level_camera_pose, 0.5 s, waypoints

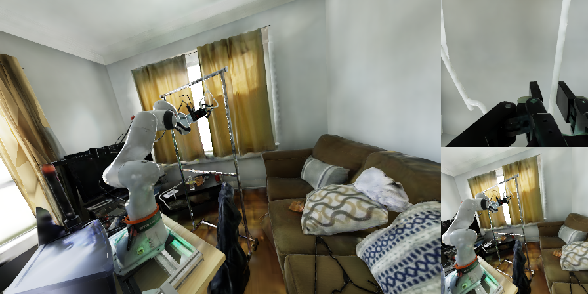R -52 -97 1193, 93 -25 -26, 24 97 -8, 18. Camera 1023, -4 20 98, 98 18 0
R487476548593475474524597492018

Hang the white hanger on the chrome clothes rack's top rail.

R483476549593475473524597492043
